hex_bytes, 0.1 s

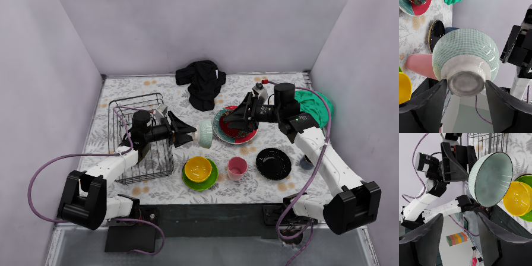R 83 658 434, -89 33 31, 37 93 6, 47. L -51 749 442, 90 22 38, 20 -97 11, 52. Camera 960, -2 86 51, 100 3 0

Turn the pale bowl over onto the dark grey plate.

80281180A82D81183E7747FC7DD8097B57F97EFDFA
